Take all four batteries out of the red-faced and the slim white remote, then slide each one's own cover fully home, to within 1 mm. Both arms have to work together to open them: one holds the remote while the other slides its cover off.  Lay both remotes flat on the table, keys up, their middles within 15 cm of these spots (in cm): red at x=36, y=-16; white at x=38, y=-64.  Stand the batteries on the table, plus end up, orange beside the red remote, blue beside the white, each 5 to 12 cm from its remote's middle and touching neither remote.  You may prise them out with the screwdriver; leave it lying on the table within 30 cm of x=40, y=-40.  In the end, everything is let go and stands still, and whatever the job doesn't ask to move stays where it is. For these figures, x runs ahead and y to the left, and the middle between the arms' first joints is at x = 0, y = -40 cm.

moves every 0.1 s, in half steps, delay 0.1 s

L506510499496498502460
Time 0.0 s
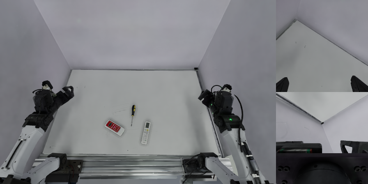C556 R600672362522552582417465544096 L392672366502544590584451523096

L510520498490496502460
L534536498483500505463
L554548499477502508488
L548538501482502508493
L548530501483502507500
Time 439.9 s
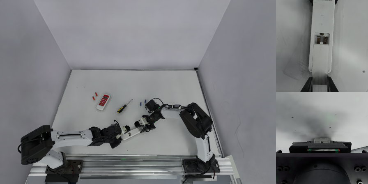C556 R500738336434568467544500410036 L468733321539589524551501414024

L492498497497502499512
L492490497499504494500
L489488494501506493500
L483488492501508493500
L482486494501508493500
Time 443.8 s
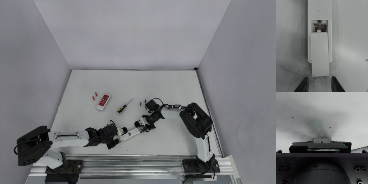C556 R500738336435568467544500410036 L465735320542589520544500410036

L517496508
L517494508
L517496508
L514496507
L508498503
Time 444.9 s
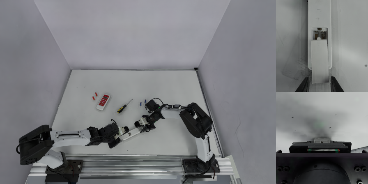C556 R500738336435568467544500410036 L467734321543588521544500410028

hold
hold
L497502499
L495502498500500500495
L495502498498500501495
L495502498
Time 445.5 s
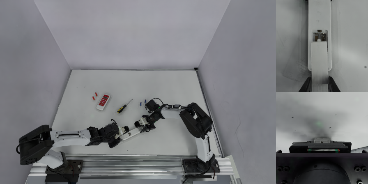C556 R500738336435568467544500410036 L467734321543588521544500410024

L495502498
L495502498
L495502498
L495502498501500502495
L495502498501500502495
L495502498501500502495
L495502498499500503506
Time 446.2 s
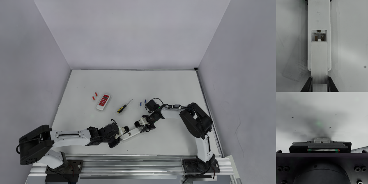C556 R500738336435568467544500410036 L467734321543588521544500410023

L497502497
L497502497
L497502497
L497502497
L497502497
L497502497
L497502497
L497502499
L497502499
hold
L497502499
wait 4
L500502500
L501502502
L505500502
L508500503
L511500506
L515500509
L517498508
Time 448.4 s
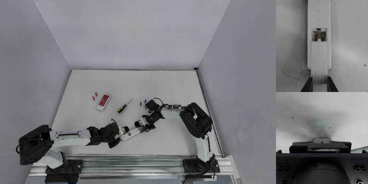C556 R500738336435568468544500410036 L467734321542589520544500410023

L517500508
L517500508501500497514
L515500509
L517498508502500495496
L523490512503500492489
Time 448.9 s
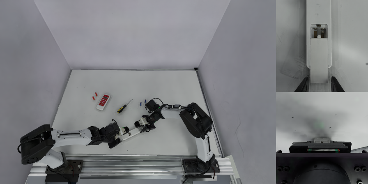C556 R500738336435568468544500410036 L466736320539590519544500410031

L525486513504500490493
L525486513505500491500
L520488511505500491500
L514490507504500494500
L506496504503500497513
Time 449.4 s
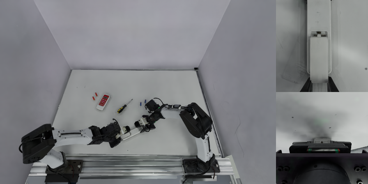C556 R500738336435568468544500410036 L469734322542588520544500410024

L501498502502500499513
L500500500500500500508
hold
L497502497
hold
L494502496
L491502495
L481502491
L474502489497500503500
L468502486
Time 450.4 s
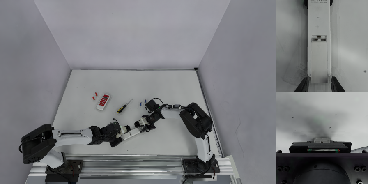C556 R500738336435568468544500410036 L469734322543588521544500410036

L465502484
L465506484496500506500
L462508483497500508500
L461510484495500509500
L457510481495500509500
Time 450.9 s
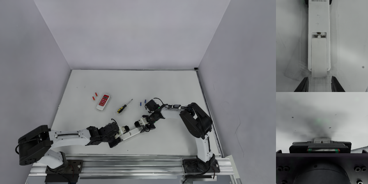C556 R500738336435568468544500410035 L467733321543588521544500410036

L461510484497500508500
L468510486497500508500
L471512488497500508500
L474512489497500508500
L474512489497500508500
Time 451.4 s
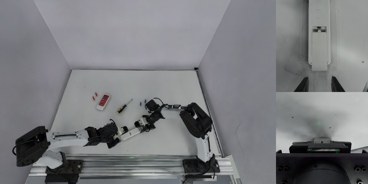C556 R500738336435568468544500410035 L466732320543588521544500410036

L474512489497500508500
L476510491496500506500
L484506494
L493502499
hold
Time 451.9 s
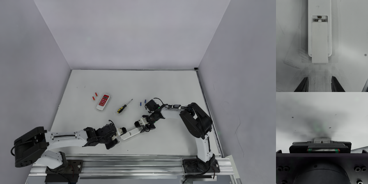C556 R500738336435568468544500410035 L462734319540590520544500410036

hold
hold
hold
L502500499497494499464
L502502499494486501464
L502502499488472503480
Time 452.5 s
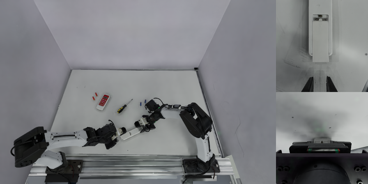C556 R500738336435568468544500410035 L462734319540590520544500410000

L503504501482458503500
L508502503478450505500
L511500506477444503500
L511502506476442506500
L508504503476440506500
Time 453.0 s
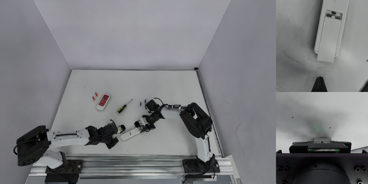C556 R500738336435568468544500410035 L461735319534593517565490424000

L508504503477440508500
L506504504477440508500
L506504504478440509500
L506504504478440509500
L505506502478440509500
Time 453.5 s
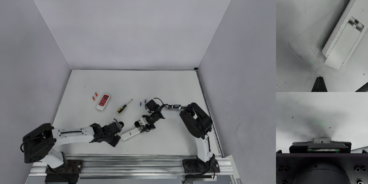C556 R500738336435568468544500410035 L462735318525596512585484450000

L503506501477440508500
L506506504480448509500
L510504504483456507500
L518502507489470505500
L521502508493480503500
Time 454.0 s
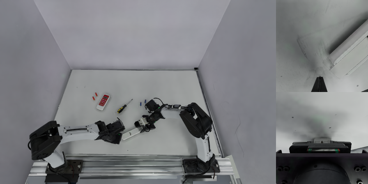C556 R500738336435568468544500410035 L463736318519598509596484475000

L524502511494488502500
L527502512496492502500
L530500513498492501500
L527498512499494498500
L523498512499494498500
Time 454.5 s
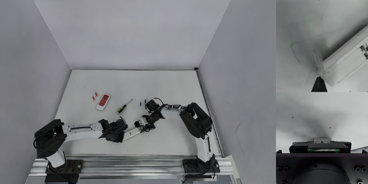C556 R500738336435568468544500410035 L466736320519598508596483479000

L522496510501494497500
L525494513502494495500
L528492514504494494500
L530492515503494492500
L536490517504496490500
L535490516504496490500
L533490516505496491500
L533490516505496491500
L533490516505496491500
L533490516505496491500
L533490516504496490500
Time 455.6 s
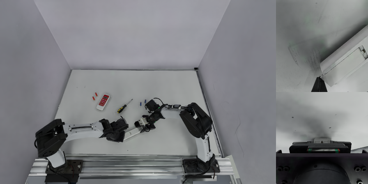C556 R500738336435568468544500410035 L467736320519598508596483479000

L530492515503496492500
L524496509501496493500
L524494509503498492500
L522494510505500491500
L522492510505500491500
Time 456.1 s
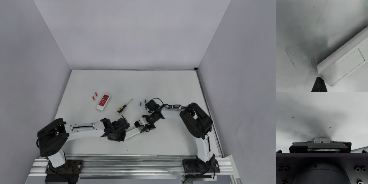C556 R500738336435569468544500410035 L468736321519598508597483481000

L522492510505500491500
L511494506503500492500
L503496501502500495500
L486496493502500499500
L470496485499502503500
L467474484
L462452482
L464440481498502505500
L461442480495502509500
L457466477493502514500
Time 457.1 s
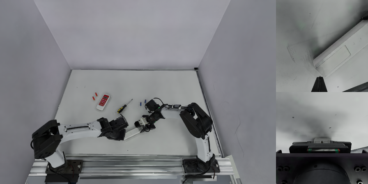C556 R500738336435569468544500410035 L470728322525596511596477481000

L451488473491502519500
L446504471490502522500
L447504473491502519500
L453504477492500517500
L453504477492502517500
